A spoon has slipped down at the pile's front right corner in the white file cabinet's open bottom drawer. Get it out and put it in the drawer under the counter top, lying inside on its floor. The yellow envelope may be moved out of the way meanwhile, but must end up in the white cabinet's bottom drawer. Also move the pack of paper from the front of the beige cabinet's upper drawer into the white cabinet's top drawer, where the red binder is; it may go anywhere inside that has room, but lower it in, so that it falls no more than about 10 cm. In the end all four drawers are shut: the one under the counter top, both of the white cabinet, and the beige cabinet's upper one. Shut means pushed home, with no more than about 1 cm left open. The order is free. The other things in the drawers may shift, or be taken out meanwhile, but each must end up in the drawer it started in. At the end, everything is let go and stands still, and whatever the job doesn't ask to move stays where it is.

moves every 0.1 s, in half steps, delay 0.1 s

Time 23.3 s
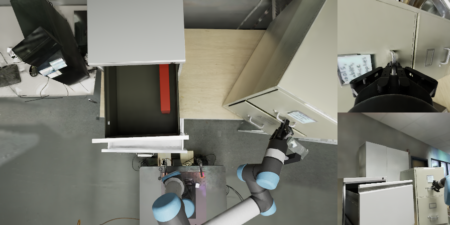C586 R631742250549538578480593468011

R462502443494500506490
R451500427491500506490
R450502422489500507490
R446502417489500507490
R446502417490500505490
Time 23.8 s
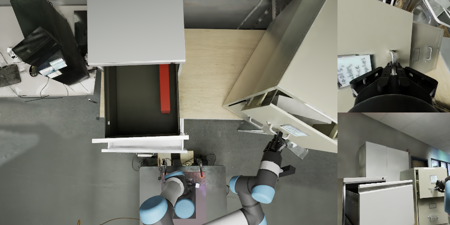C586 R622742236548545576476589462011

R446500417491500506490
R446502417490500508490
R446502417490500508490
R446502417489500507490
R448500418490500505490
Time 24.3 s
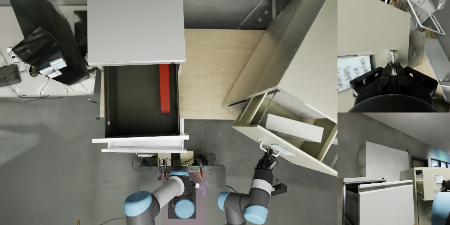C586 R610742217545553572472585455011

R448502421490500505490
R455500432492500505490
R464500444492500505490
R480500471495500504519
R491502487499500502519
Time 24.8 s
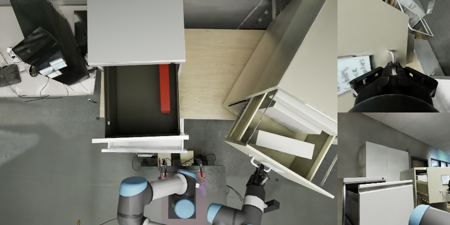C586 R600742201543560568468580449011

R498500499500500500519
R498500499500500500510
hold
hold
hold
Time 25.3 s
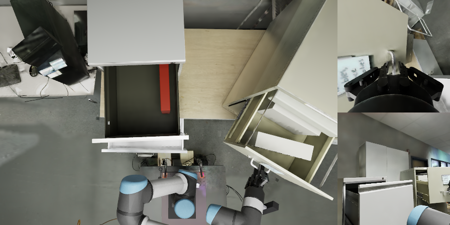C586 R599742201542560568468580449030

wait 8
R491484485
R482468468497498501500
R484426457489494498500
R491398457483492497500
R502366466478496493511
R507358474478502493511
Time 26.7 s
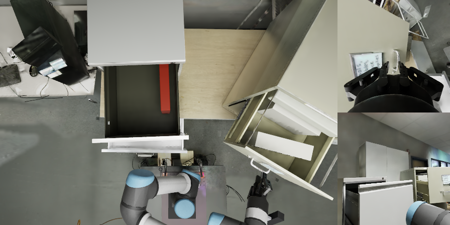C586 R596728193541565565471576442030

R512352489474508489519
R510352495472510488510
R515358514471514482518
R519362526471514479511
R537384561465514476520
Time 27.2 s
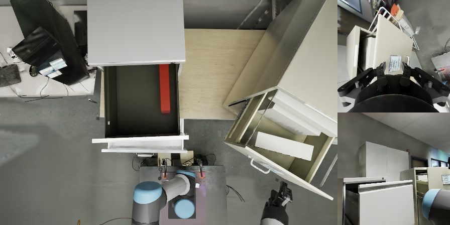C586 R598694192552572546474565429054

R554400583463514477512
R568436613459516479521
R571456620458516483512
R568506625459518491515
R565540618460518496505
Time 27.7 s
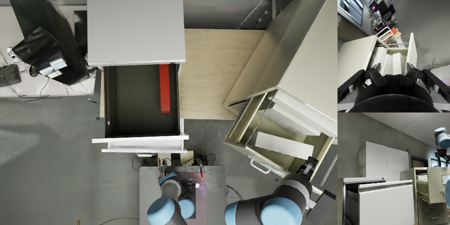C586 R611677213567572516473544414080

R547586595462520507500
R533604575464522513500
R508628536465524523500
R491634511463526529500
R481616488470522529500
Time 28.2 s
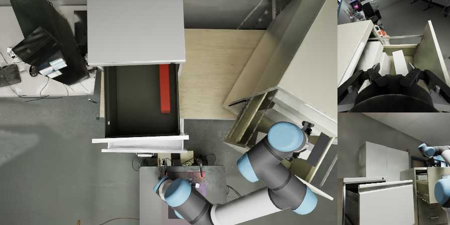C586 R619697230561578483456514411085

R484592488478518524500
R492548490489508514500
R498522496496504507500
R502504501
R502504501
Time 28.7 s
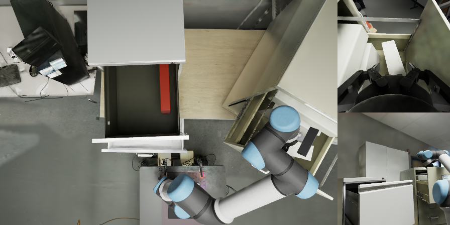C586 R616712228547582467447497415085

hold
hold
R506508499502490504500
R508514498506480509500
R510518495509472513500
R509516494510472514500
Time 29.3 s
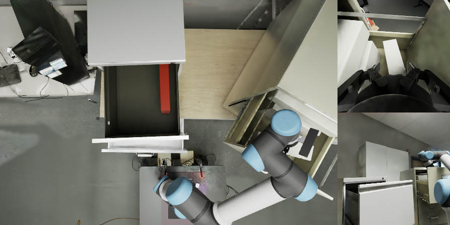C586 R617714228547584473454497411085

R507520493510472514500
R506522494510474514500
R505540496506482509500
R504552498504490505500
R502552497
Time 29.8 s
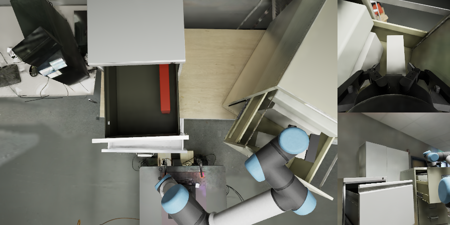C586 R618720227542590487472499404085

R499540497
R499520497500500500460
R499508497500500500460
R501498498500500500460
R500500500501500498460
